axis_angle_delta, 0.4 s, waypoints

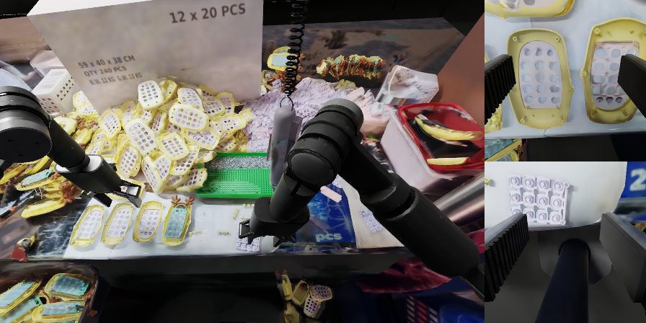R 413 -55 59, 2 13 -99, -2 -99 -13, 54. L 498 308 60, 1 0 -100, 0 -100 0, 73. Camera 262 -34 597, 57 5 -82, 4 -100 -4

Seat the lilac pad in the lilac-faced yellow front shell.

right position: 5.2 -13.0 -1.8; rotation: -0.53 0.23 0.82 11.2; gripper: 5.6
left position: -0.1 0.2 -0.2; rotation: -0.31 0.01 0.95 0.1; gripper: 7.5
